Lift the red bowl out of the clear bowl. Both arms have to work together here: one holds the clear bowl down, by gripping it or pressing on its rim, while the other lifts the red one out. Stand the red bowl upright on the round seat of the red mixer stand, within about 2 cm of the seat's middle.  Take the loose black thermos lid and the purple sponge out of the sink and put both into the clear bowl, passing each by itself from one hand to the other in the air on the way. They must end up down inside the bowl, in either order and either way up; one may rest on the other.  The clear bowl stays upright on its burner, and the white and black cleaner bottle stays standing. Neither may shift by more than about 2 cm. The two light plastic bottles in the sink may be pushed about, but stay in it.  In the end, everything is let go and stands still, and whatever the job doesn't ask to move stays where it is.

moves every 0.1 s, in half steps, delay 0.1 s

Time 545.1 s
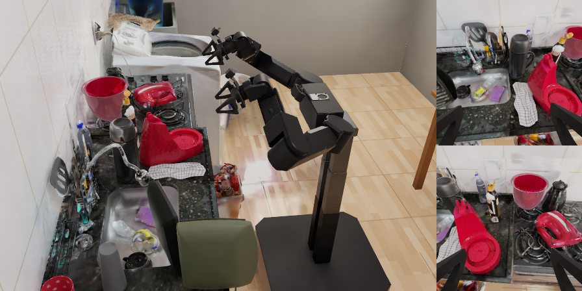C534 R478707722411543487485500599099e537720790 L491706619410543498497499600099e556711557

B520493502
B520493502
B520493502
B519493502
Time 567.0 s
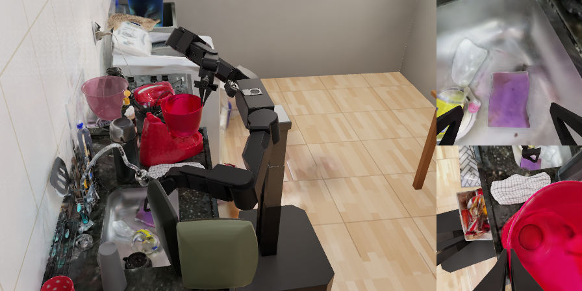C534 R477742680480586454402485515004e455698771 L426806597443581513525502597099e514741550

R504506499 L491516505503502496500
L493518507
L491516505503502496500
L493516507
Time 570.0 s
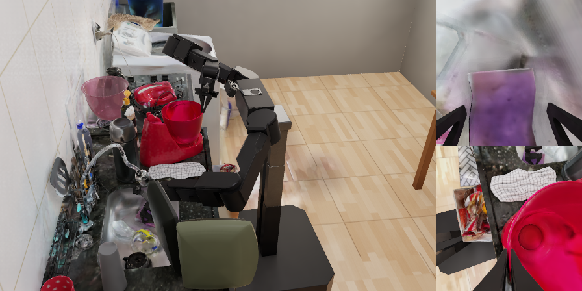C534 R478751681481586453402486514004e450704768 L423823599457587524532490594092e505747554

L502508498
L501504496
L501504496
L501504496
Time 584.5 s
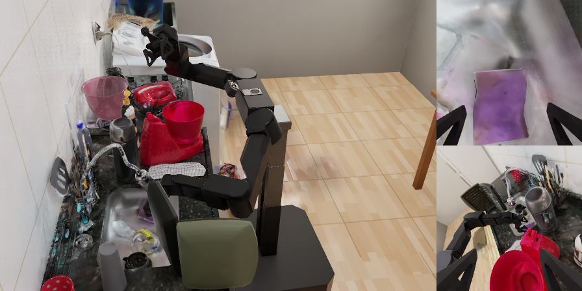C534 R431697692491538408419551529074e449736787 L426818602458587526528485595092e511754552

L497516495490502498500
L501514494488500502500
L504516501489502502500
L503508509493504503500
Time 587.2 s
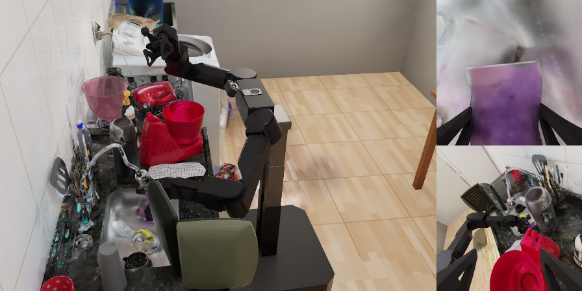C534 R431697692491538408419551529074e449736787 L426826601459590517529495596071e507756553

L490456474501498504490
L479434464499490520490
L479426456495482530490
L493420481493488529490
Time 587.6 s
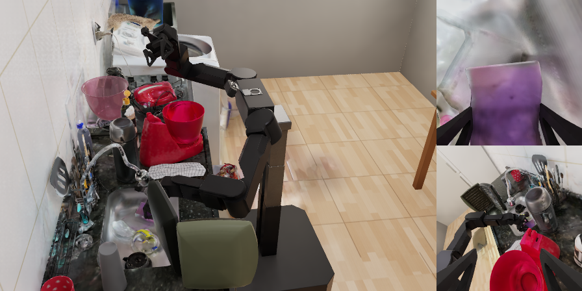C534 R431697692491538408419551529074e449736787 L423817597450586513524499597071e510753552

L502416502494492527490
L512414516498496528490
L520418515500498526490e540492488
L532426515498500526490e549494487
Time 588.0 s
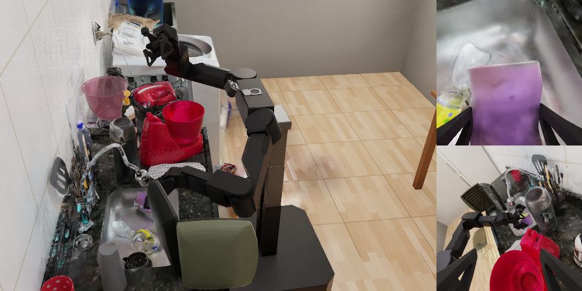C534 R431697692491538408419551529074e449736787 L424802598434575508519506598071e516750550

L541436521502500525490
L550448532501506520490
L543444535501508520490
L533440538499510520490
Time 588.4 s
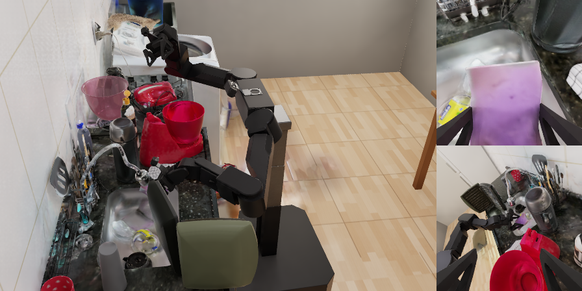C534 R431697692491538408419551529074e449736787 L431790604423563510520509598071e523749548

L528440539499510518490
L520436538499512516490
L514430537497514518490
L507424533495514519490
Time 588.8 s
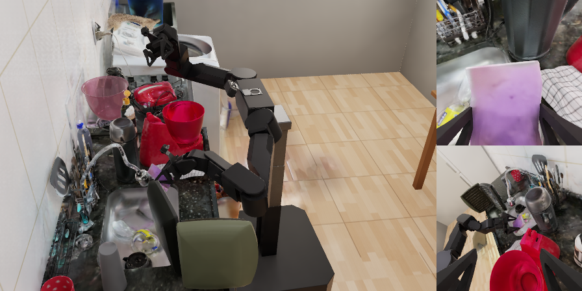C534 R431697692491538408419551529074e449736787 L436778613418554517528513595071e524747548

L507426535495514517490
L502426537497514518490
L502426541497516518490e488504502
L499428542496516515490e481506503
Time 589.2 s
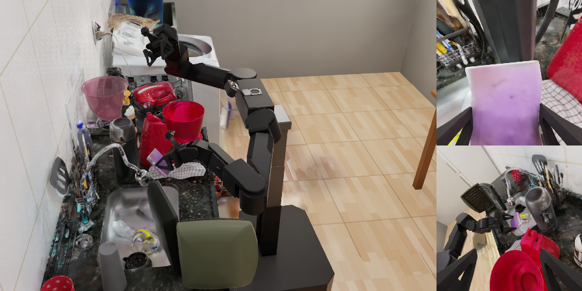C534 R431697692491538408419551529074e449736787 L437765620415546524536519591071e523746548

L497428542498516516490
L497434544496518515490
L497426542495516517490
L495428542498514516490
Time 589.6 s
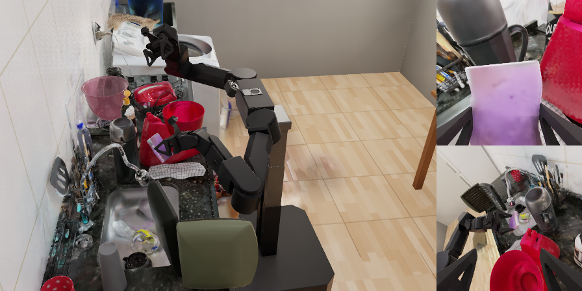C534 R431697692491538408419551529074e449736787 L436753629414540533544526586071e517745549

L495430544498516516490
L495432544496516514490
L492434539496514514490
L486432540496514514490e453498517
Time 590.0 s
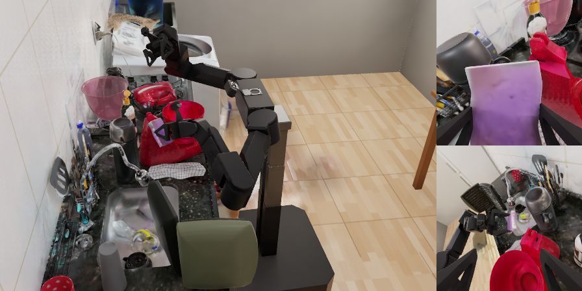C534 R431697692491538408419551529074e449736787 L437742640416534542553534578071e509744552

L484436538496512512490e448498520
L481434544500512514490
L481434542496510514490
L481434542496510514490
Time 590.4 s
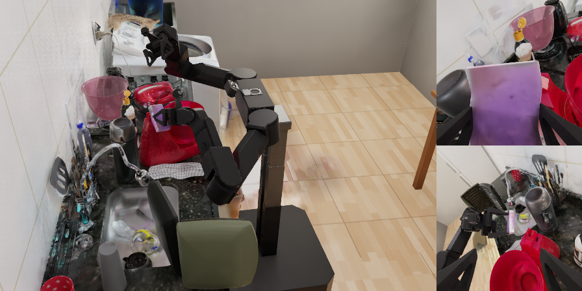C534 R431697692491538408419551529074e449736787 L435732650419529550558540571071e499741557

L479434545496512514490
L479440543496510514490
L479438543496510514490
L481444546494510511490
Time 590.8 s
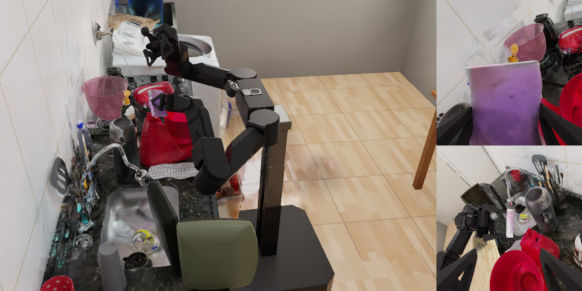C534 R431697692491538408419551529074e449736787 L434722659421525557561548563071e491737562

L479446541496508510490e454480535
L482462525499504506490e470490526
L485466520501504504490
L486468514499502506490
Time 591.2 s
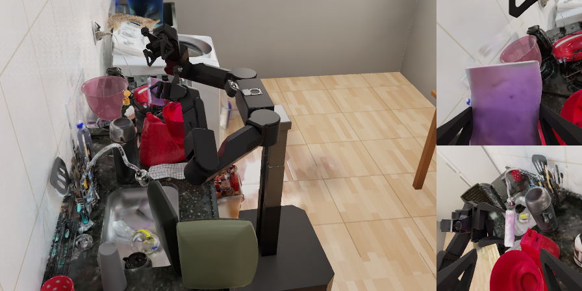C534 R431697692491538408419551529074e449736787 L432717667424524561563552558071e483734567

L485464516499502506490
L489470517499502506490
L489478506
L489480504500500502490
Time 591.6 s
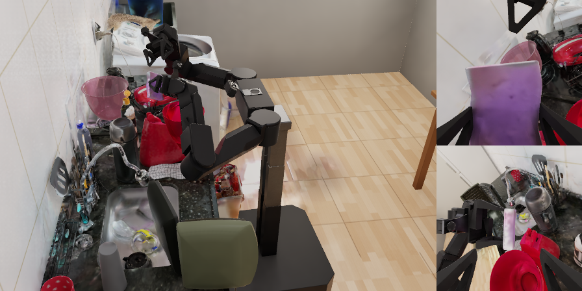C534 R431697692491538408419551529074e449736787 L431712671425522562562555556071e481731570

L491480505500500502490
L491478507500500502490
L493482507500502502490
L491482507499502504490
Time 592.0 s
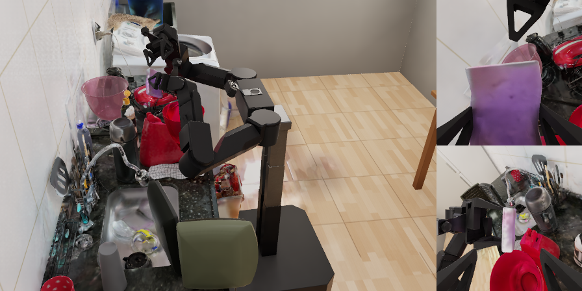C534 R431698692491538408419551529074e449736787 L430710673426521564562557554071e480730571

L490484502
L492488499
L492492497
L492492497
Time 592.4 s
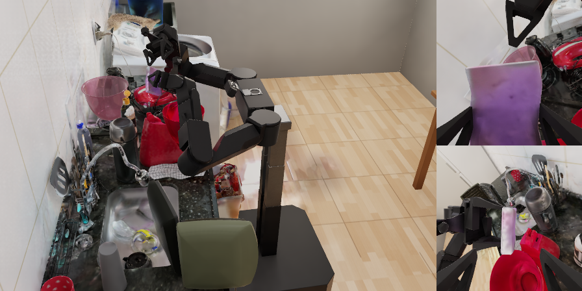C534 R431698692491538408419551529074e449736787 L430709674426521564562557553071e479729572

L494494497
L495492495
L496496497
L496496497
hold
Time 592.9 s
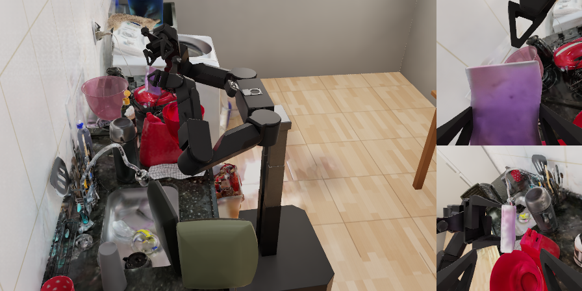C534 R431698692491538408419551529074e449736787 L429708673426520564562557554071e479729572

hold
hold
hold
R500506488500502500494
R497510477500502500494
